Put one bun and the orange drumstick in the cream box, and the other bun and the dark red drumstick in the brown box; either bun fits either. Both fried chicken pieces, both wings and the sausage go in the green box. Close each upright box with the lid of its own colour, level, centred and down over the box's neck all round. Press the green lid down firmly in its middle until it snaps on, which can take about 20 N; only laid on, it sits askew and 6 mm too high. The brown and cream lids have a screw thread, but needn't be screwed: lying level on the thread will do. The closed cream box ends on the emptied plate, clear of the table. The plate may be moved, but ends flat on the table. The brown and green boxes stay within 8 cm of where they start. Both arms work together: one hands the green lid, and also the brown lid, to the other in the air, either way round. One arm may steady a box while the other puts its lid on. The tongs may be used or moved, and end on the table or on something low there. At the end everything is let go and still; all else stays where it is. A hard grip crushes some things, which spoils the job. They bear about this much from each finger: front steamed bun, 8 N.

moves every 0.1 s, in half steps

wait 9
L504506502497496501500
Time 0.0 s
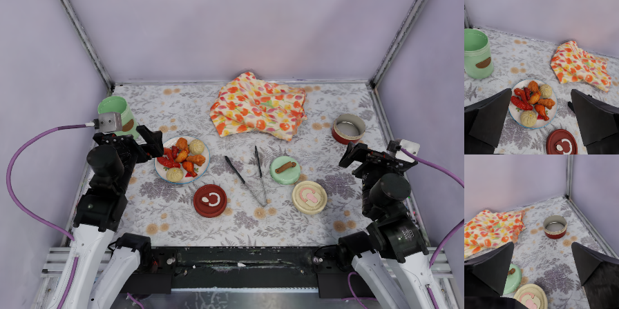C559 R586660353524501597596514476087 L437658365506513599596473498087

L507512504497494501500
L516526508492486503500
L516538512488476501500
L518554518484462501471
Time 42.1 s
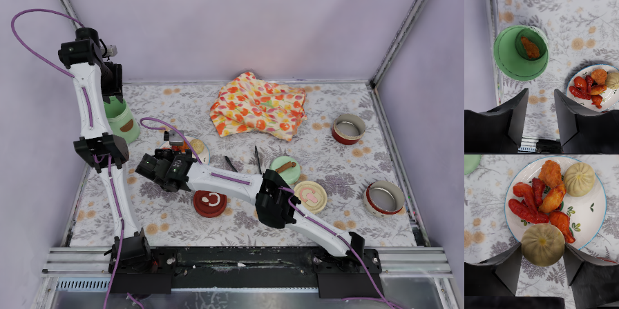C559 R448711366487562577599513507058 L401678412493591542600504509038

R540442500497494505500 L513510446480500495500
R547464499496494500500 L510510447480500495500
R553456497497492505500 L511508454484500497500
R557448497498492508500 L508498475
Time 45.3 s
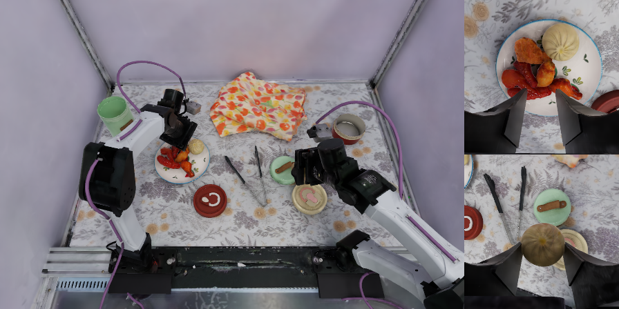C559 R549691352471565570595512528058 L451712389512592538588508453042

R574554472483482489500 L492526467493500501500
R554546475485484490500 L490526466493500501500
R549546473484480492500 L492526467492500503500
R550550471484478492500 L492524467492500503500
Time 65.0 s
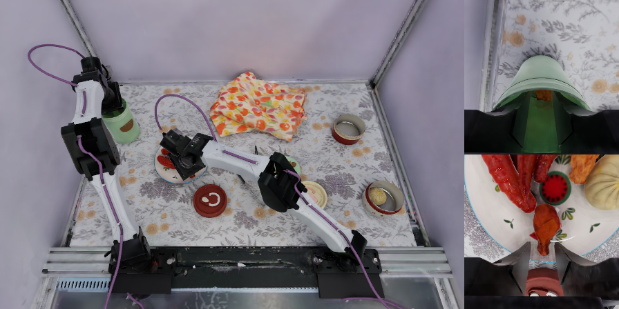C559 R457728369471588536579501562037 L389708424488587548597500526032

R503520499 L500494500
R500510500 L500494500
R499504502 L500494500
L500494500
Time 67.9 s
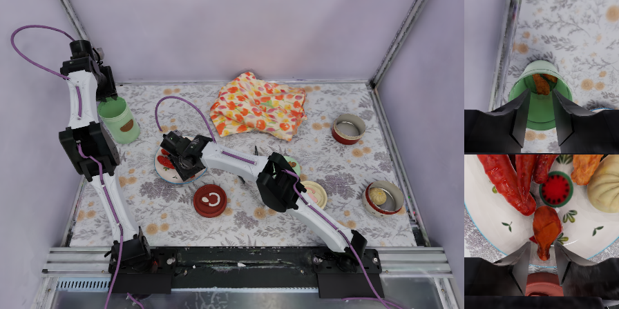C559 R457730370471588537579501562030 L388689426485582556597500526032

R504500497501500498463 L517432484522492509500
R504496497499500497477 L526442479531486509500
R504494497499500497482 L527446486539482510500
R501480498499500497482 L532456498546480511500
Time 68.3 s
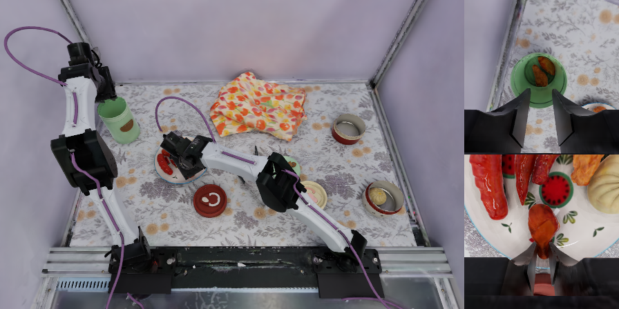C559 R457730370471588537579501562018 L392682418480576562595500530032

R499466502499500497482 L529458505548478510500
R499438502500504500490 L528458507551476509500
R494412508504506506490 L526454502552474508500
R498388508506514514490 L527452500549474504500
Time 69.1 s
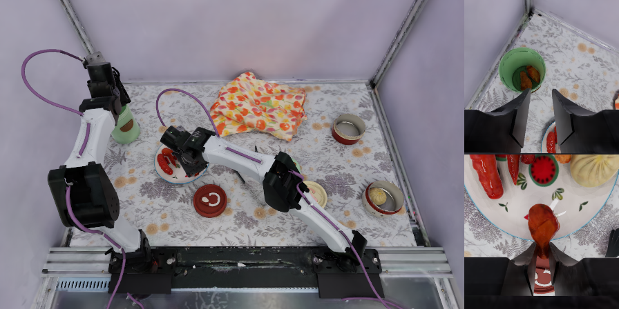C559 R464719366478591534582499557018 L403673411465550579589491545032

R517358515518528531490 L520482490522478495500
R518360522519530534490 L523480485523478494500
R543378517516534530490 L535486470522474491515
R551374518517536533490 L547482463522474491515
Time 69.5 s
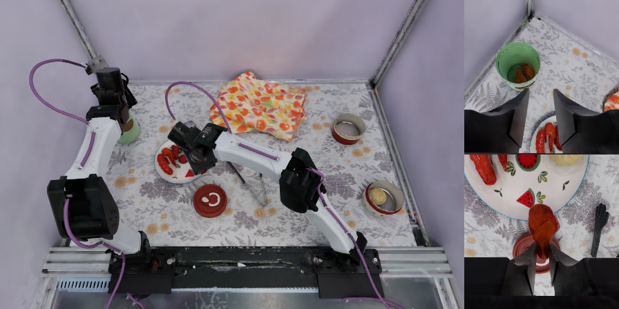C559 R470711363478590537587501550018 L407671408461546580586486549036

R554374522518538536490 L547480463521472488511
R554380522520538536490 L543492461517472488500
R557394521518536536490 L537506460511470487500
R557408519517536533490 L534520459503470488500
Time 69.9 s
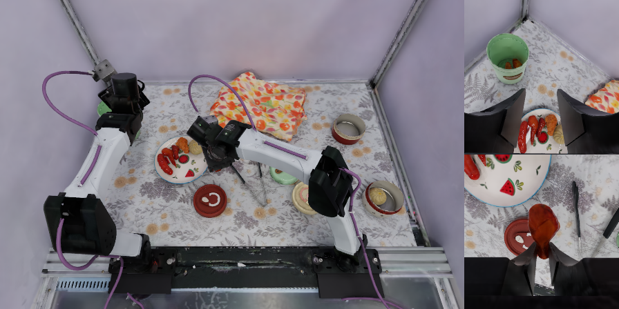C559 R485702361479589541593505536018 L418666401457539582580474554047

R560418518516534532490 L535538455497470488500
R563424517515534529490 L536552449491470487500
R557428516515532528490 L533558450487472489500
R557432516514532527490 L527566453486472493500
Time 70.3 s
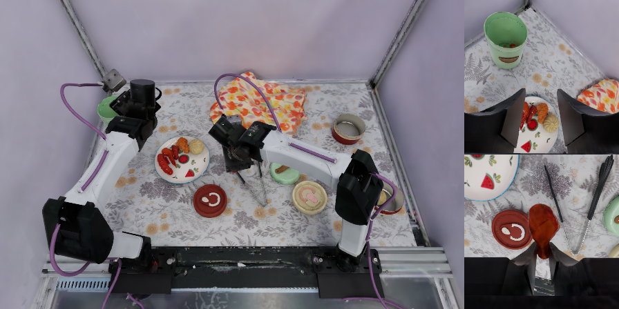C559 R498698359481589543597509525018 L427669396454543578573469561047

R559438515514532527490 L522574455483470494500
R567444513513532524490 L519580456482470496500
R545446517514526522490 L510572467483476498500
R543446517514526522490 L507582472479476503500
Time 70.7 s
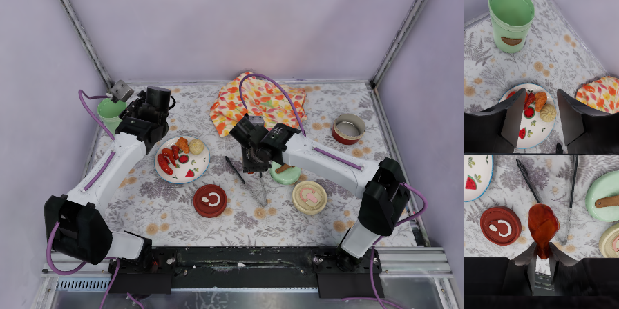C559 R510697357483588544598512514018 L432674391450548572566467567047

R548454515511526519490 L507592472476478504500
R570464507507528517490 L512602470473476505500
R550458511510524516490 L508586475477480506500
R553460506508524515490 L506584474478480509500
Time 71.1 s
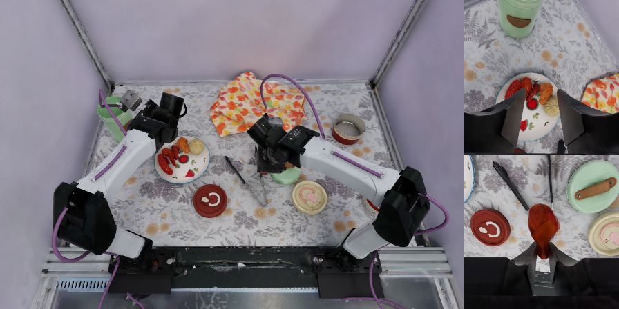C559 R521696356487588545599513504018 L435684388447555565561471574047

R555466502506524514490 L502582474478480509500
R574476498504526511490 L504588473477480511500
R556472503504522511490 L500572478479484512500
R553470501504522511490 L503572475478484514500
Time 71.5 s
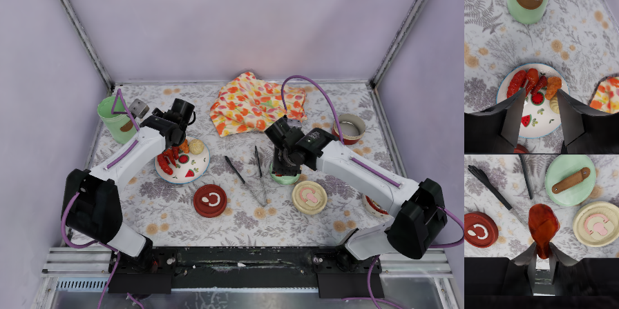C559 R532696354491589544599512494018 L438693386445561557556476580047

R555476498502522510490 L505572471478484514500
R574486494499524506490 L510580469477484515500
R557480497503520508490 L505562476481486515500
R555478498504520506490 L509554473483486516500
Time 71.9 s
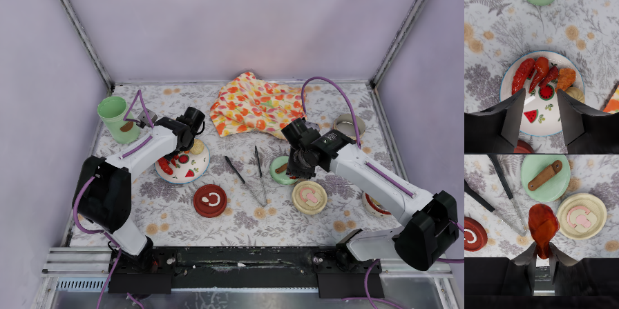C559 R543697352497591542598511483018 L441703382442565548552485584047

R557482497502518505490 L513550469483486516500
R569488496499520502490 L518554467481486515500
R580490495498522499490 L518552462480488517500
R580488492498520499490 L514544462480490517500
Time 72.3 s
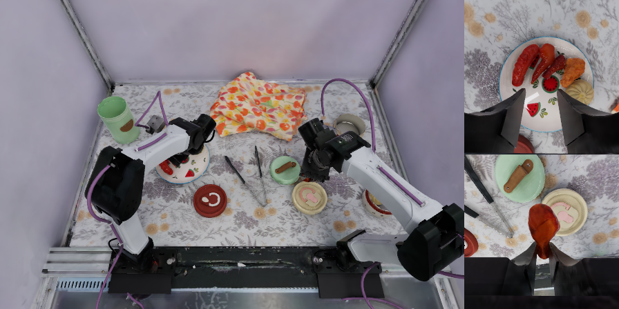C559 R555698350503593537596508472018 L446709379439567542548490587047

R582492491496518498490 L512536461483490516500
R561488494499512497490 L504528469486492515500
R561490494497512496490 L501524471486494515500
R565492494495512496490 L497520474486496515500
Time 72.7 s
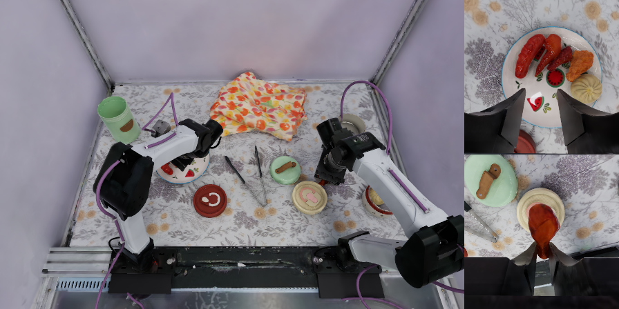C559 R565699348508594532593504464018 L448711376437567538546493589047

R580496492494516495490 L499518475487496514500
R564492496497512496490 L497518479487498514500
R563492495497510496490 L492518480487498514500
R567492495495510497490 L491516482489500514500
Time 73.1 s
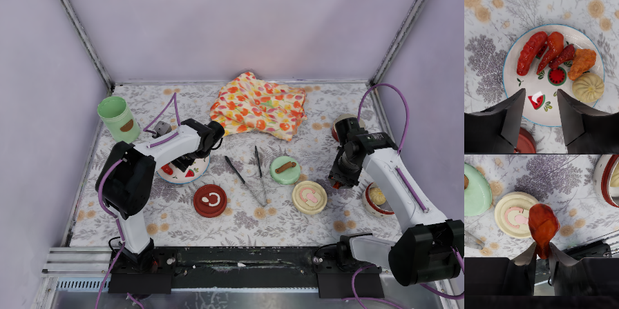C559 R577701345514596523589498454018 L449712375436568536544493590047

R581496493491516496490 L492516485489500514500
R564494496493512496490 L492516485489500514500
R562498497490508497490 L492516485489500514500
R570500498487508498490 L491512487489502513500
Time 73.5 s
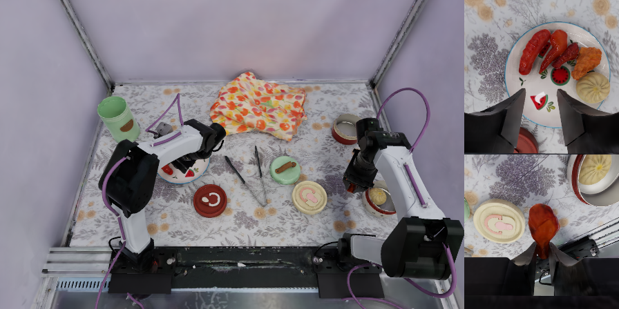C559 R588703342517598513584493447018 L449714374434567534544498590047

R586500497486514497490 L491504491493502510500
R568494502492510498490 L492496498499500506500
R567488508494508499490 L493494501
R574482512496508500490 L496496503
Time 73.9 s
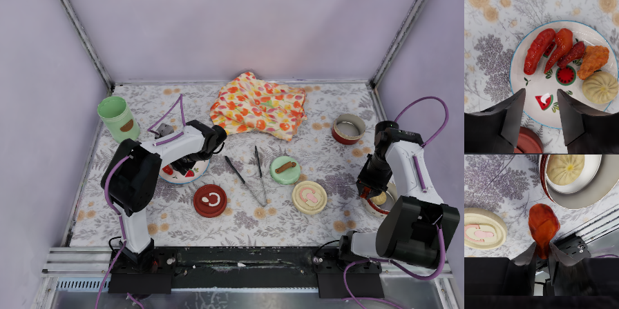C559 R599706338516599500580487441018 L448714373433566533544501590047

R583484512494512499490 L498498504
R565486512496508498490
R554484513498504499490
R551482514501502498490
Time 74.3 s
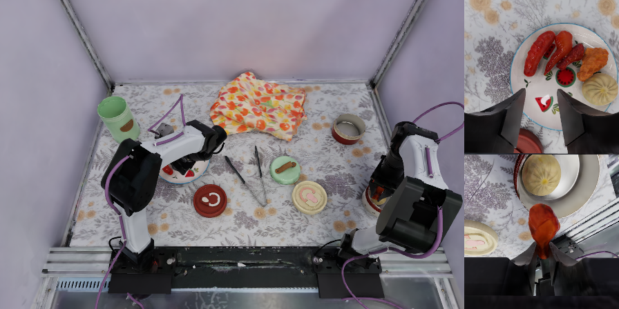C559 R607707337513599493576485437018 L448714373432565533544501590047

R555482516499506497490
R552484512499506497490
R543482512499504497490
R539480512
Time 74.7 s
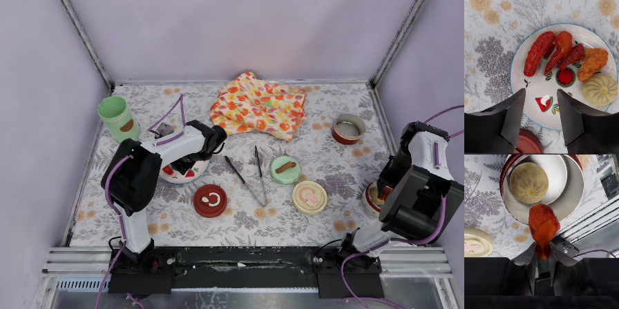C559 R612708337511599489575484436018 L448714373432565533544501590047

R537480511503504495490
R537480511503504495490
R537482511503504495490
R537482511501504494490
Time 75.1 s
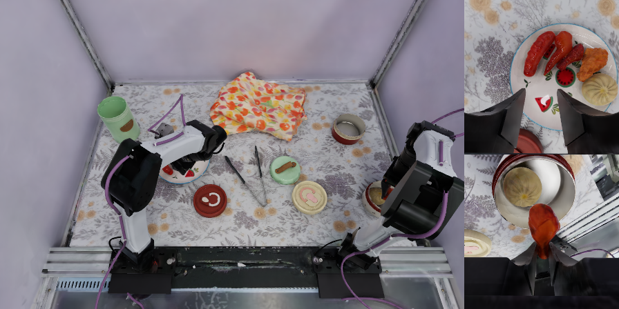C559 R615708336509599486574484435018 L448714373432565533544501590047

R530480512503504495490
R526480515504502493490
R522478513504502491490
R521478512504502491490
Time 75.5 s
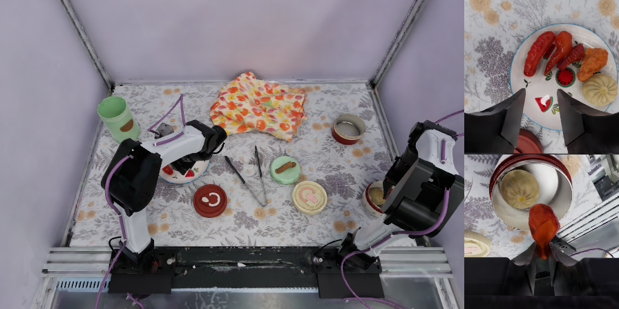C559 R616709336508599485574484434018 L448714373432565533544501590047

R520478514506502492490
R520478514506502492490
R519482511504502491490
R513490504503502495490
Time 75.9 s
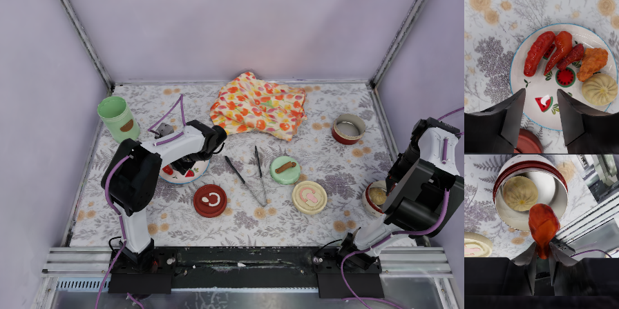C559 R618706338511599488573484434018 L448714373432565533544501590047

R506496501
hold
hold
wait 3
R504524500 L494504495500502500500
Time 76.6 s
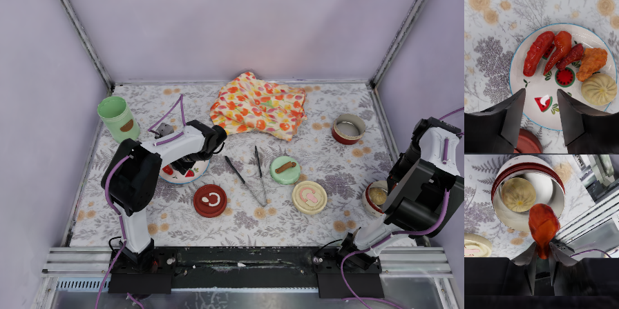C559 R619706338512599488573483433018 L448714373432565533544500590047

R512550499499502497490 L487510489499504502500
R512550499 L486510489
R513562495 L474514485496504503488
R514562498499502497490 L468508489496506503488
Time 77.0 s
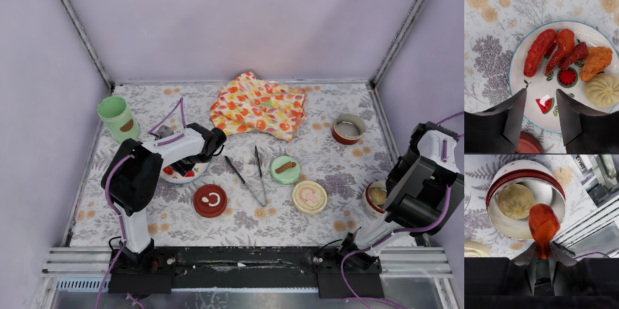C559 R620711338512598486572482433018 L447717373432565534545501589040

R514562498 L462508491499506502491
R510552498 L465500494
R509544500 L466496501
R509538500501500498490 L469494505
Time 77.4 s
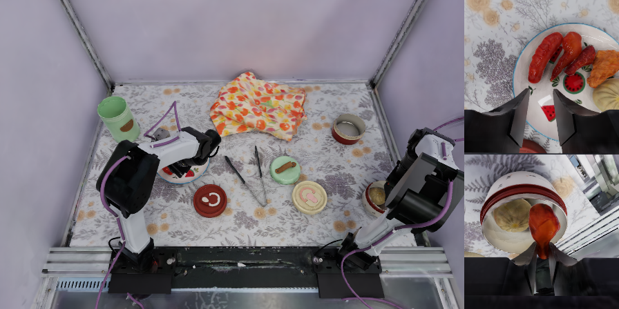C559 R622717338513598487571481432018 L444719372433566534546501589035

R506538496 L467496504
R505538494 L466496501
R504536493498500499490 L468494502
R501530494 L473492500
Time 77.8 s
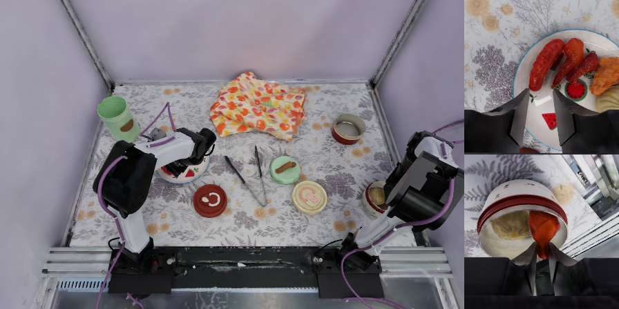C559 R623720338513598487570481431018 L441720373433566534546501589035

R501528494 L473492500
R501528494 L474492503
R499526493 L476490499
R498522490 L479488498
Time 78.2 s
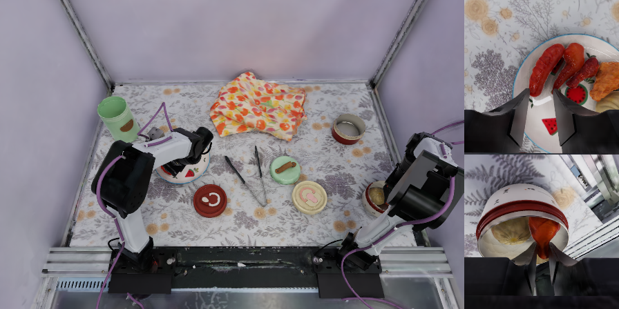C559 R623722338514598487570481431018 L439721374433566534546501589035

R498520490 L483488494
R497518492 L486488493
R497516492 L484488492
R497516492 L484488492
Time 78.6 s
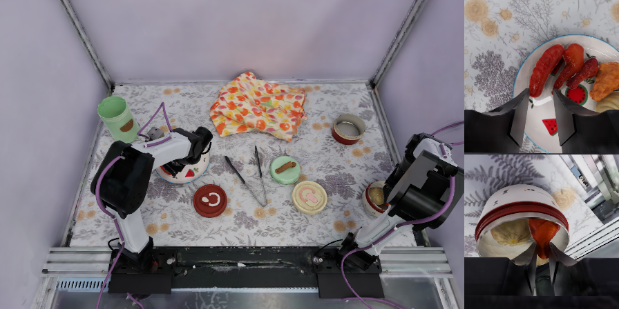C559 R623722338514598487570481431018 L439720374433566535547501588035

R497514492 L486490493
R498510495 L490494497
R499504497 L496498498
L498502499
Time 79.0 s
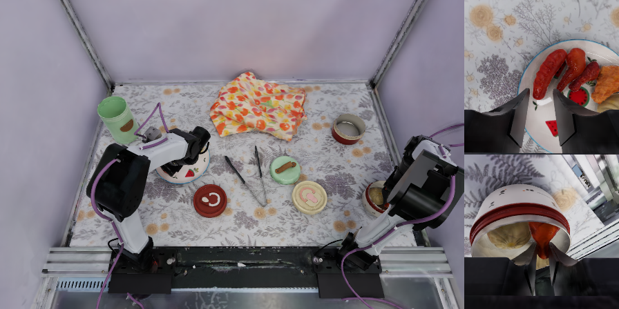C559 R623724337514598486570481431018 L437719373433565535547501588035

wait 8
L500504500
L500506500
R500500500500500500514 L500520500
R500500500500500500507 L502532501
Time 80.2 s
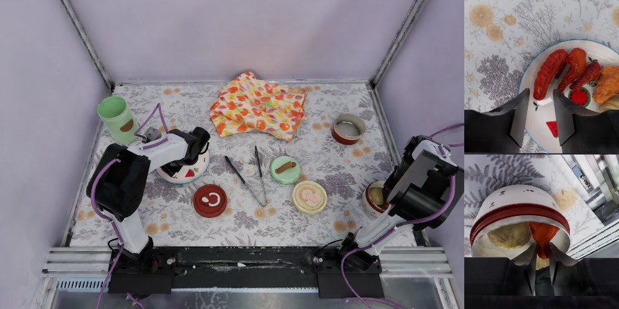C559 R623724337514598486570481431023 L437720373433565535547501588035

R500500500500500500506 L502546501
L502554501
R501496503 L503548504
R503494504 L505536504
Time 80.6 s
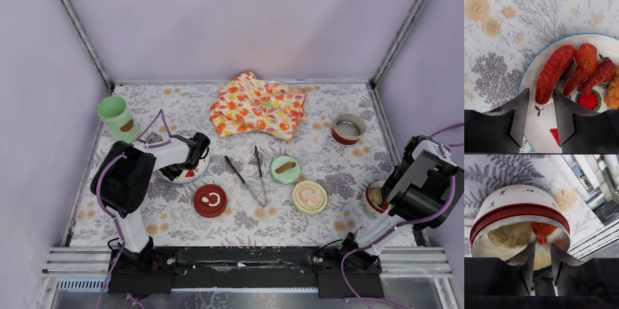C559 R623724337514598486570481431024 L436726372432565535547502588035

R503476508 L505520507
R502458514 L505514504
R496430518 L504512502
R489410523504496497500 L503512499
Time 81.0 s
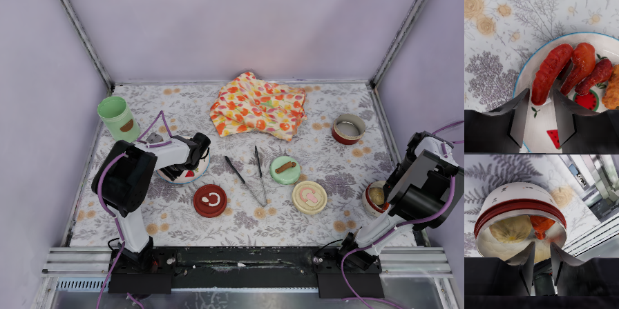C559 R624719338513598486570481432024 L437727373433565536547500588035

R483422516 L503512499
R465424516506490496500 L501512498
R455426516507486495500 L501510498
R441428525512474493500 L503504499499500502465
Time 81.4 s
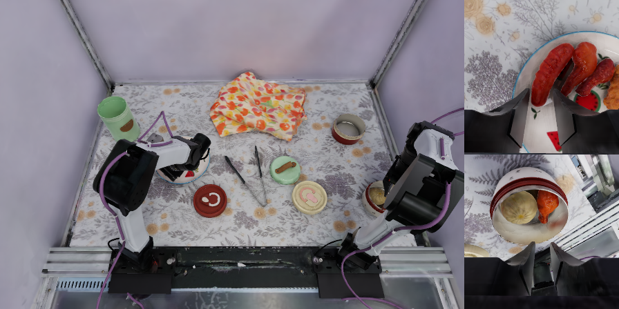C559 R619711340515598487575481437024 L437728373433565535547501588030

R434430535516466490500 L503504499497500501465
R429438537518460491500 L503502499497500501475
R426446537518456491500 L503500499498500499476
R426452537519454494500 L504498502498500499476
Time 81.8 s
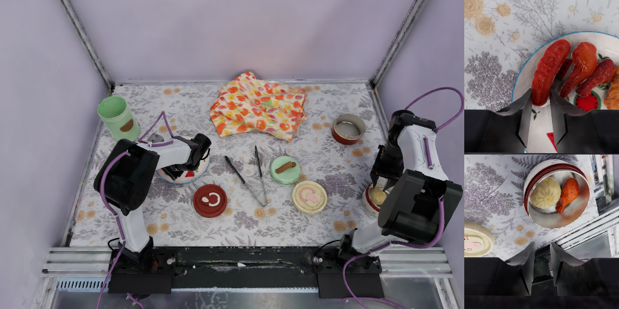C559 R608703345520598498586481453024 L437728373432564535547501588024

R427454536519452494500 L505494504
R428456534521454494500 L505476509
R426458533520454496500 L505460513
R423460536520454496500 L503438517499506497490
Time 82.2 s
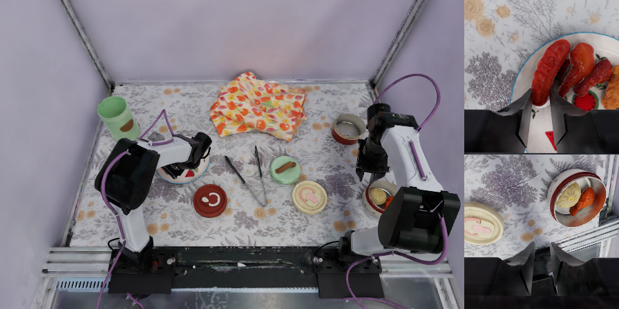C559 R597699349521597510595482474024 L437726374432564535547502588024

R419462538521452499500 L500422518499512497490
R415460543522452500540 L493412514497524496490
R413458547526450502540 L488400516498536495490
R437460543523464502540 L493418514498530495490
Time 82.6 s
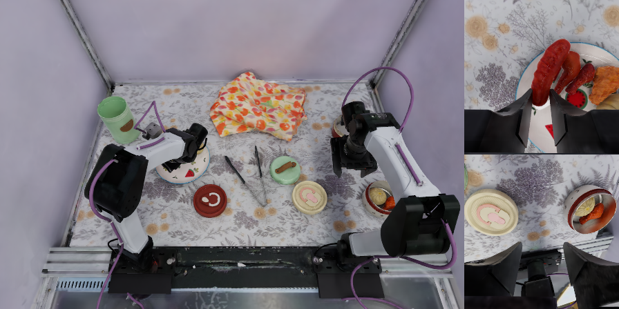C559 R584697352518597519598482498065 L436716376435565540555503584024

R433462545527464504523 L491426518495538496490
R427462549526462506518 L491438518492544498490
R436464544525468508507 L496450518495538497490
R425464548527466509500 L491438522497544496490
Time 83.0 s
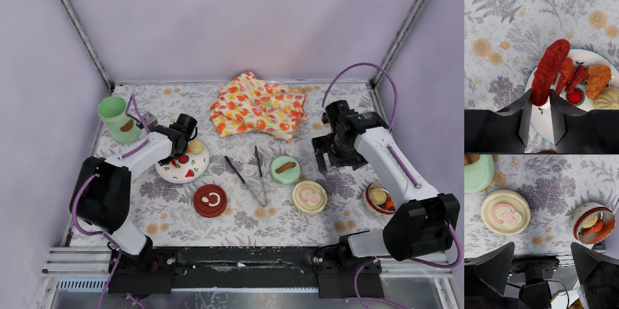C559 R576695355515595526597481514085 L433709378442567546567507574024

R423464549526464510500 L491434527496550498490
R403466553527456513500 L485430531494554499490
R390466557528450516500 L483426534496556500490
R414472549522464513500 L496438531500546500490
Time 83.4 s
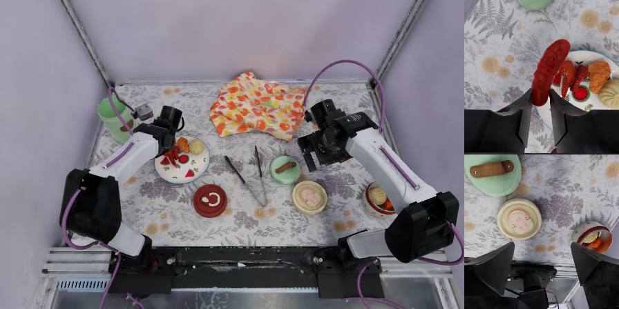C559 R567693358508594534594482529085 L429704379449570550578512562024

R412478548522464515500 L499432539502548501490
R405480549522460515500 L496420549504552500490
R415480546519466516500 L497420547510544498490
R406480547518462518500 L491412551511546501490
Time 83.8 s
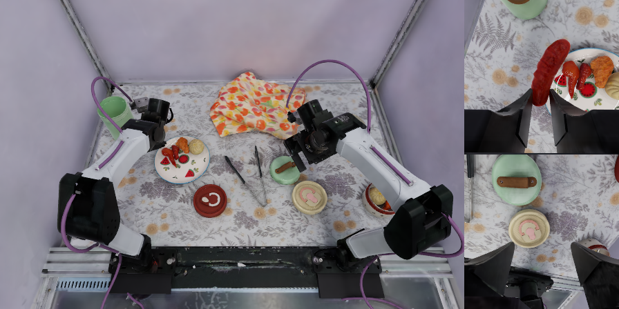C559 R557694362499592538588482544085 L426700382458574553588518544024

R400480549520460519500 L492412549510550503490
R407480544520464519500 L495420547511544501490
R398482546519460520500 L488418548509548504490
R392482548519460520500 L483420548505552507490
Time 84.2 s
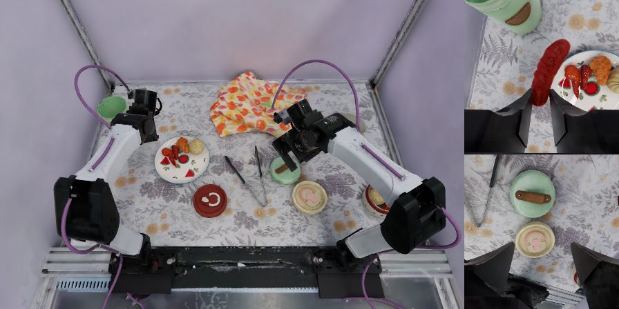C559 R547695365490591540581484557085 L422693387467574558594520528024

R408482542517466520500 L491428542509544504490
R399484542519462520500 L489432541506542505490
R394484544518460522500 L491446538503544508490
R398484541518462522500 L491452536502540505490
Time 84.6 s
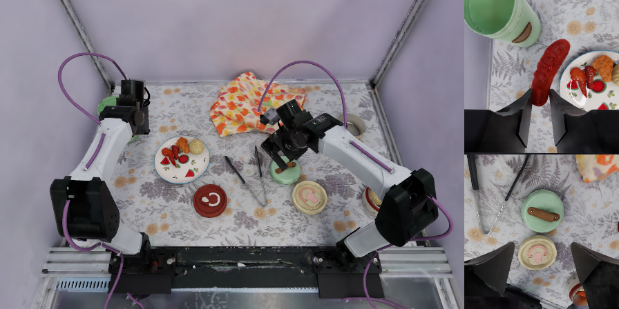C559 R538697369481589541572484568085 L418687390474575561596524513024

R388490543515458523500 L484448541503544508490
R382488545517456524500 L481444544502546510490
R390482544517460524500 L484446541505544509490
R381484544518458527500 L481446544505546509490
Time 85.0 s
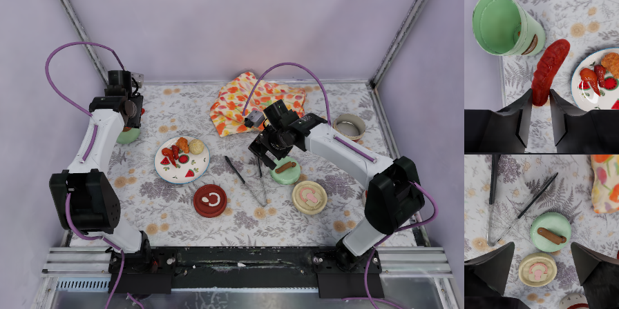C559 R529701372472588538561486578085 L414684394479576561596528499024

R379486543517456528500 L479448543504550511490
R387482541516460526500 L482450542505546509490
R381484542515458528500 L477450547504548511490
R380486541515456528500 L475450546503552512490
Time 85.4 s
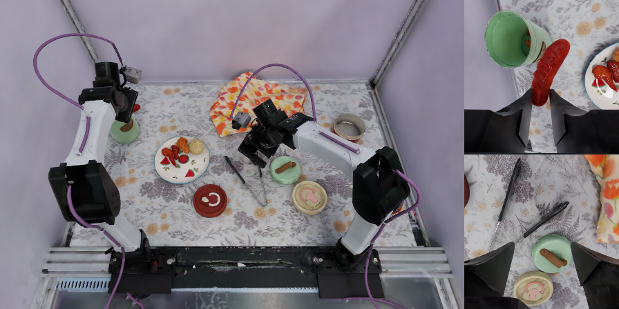C559 R517705377461586534548487587085 L408681399485578561593532481024

R391480536514460527500 L483452540504546511490
R387484536514458527500 L481456540506546510490
R382484536512456526500 L483460534505546509490
R381482538511458528500 L484460537507544508490
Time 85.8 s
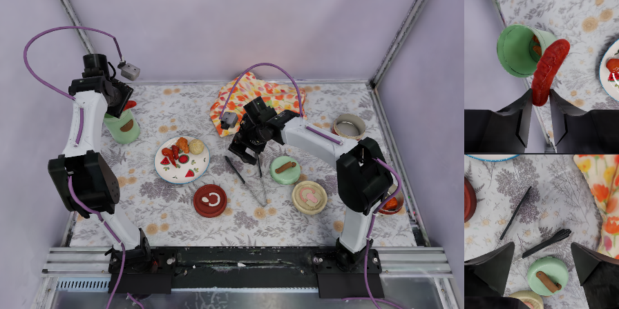C559 R506708381452583528535488593085 L403679403491580559587536465024

R377488538511456528500 L480460541507544508490
R377490533509454527500 L480462541507546508490
R379486534508456529500 L480462541507546508490
R374486534508454529500 L477466542507546508490
